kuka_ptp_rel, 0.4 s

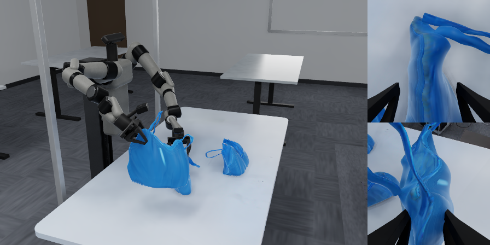R joints -21 101 -15 -81 71 18 -52, 461 -579 314, 70 26 -66, 34 -94 -1, 34. L joints -51 -25 -69 -41 44 22 -8, 495 -316 131, 33 -71 -63, -92 -40 -4, 66. Camera 1002 -1654 820, -32 88 -34, 94 34 0

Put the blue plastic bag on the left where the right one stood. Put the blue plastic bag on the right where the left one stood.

R: PTP_REL {A1 -0.99, A2 0.56, A3 -0.11, A4 -1.71, A5 0.61, A6 1.41, A7 1.11}
R: GRIP(27.4)
L: PTP_REL {A1 -0.50, A2 2.33, A3 -0.51, A4 -3.75, A5 1.38, A6 0.94, A7 1.13}
L: GRIP(89.9)
